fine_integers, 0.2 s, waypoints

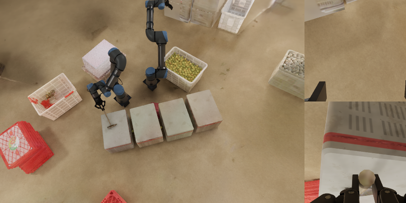R 83 -479 298, 71 -5 -71, 8 100 0, 17. L -530 865 610, -9 49 -87, 99 15 -1, 87. Camera 1175 -363 2165, -41 19 -89, 54 84 -7
8302,-47867,29827,961,23544,-350,1728,-53041,86525,60955,-17606,-20490,-4518,8744

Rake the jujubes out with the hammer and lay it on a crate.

8483,-47949,31361,957,23525,-357,20,-53039,86520,60952,-17607,-20495,-4519,8748
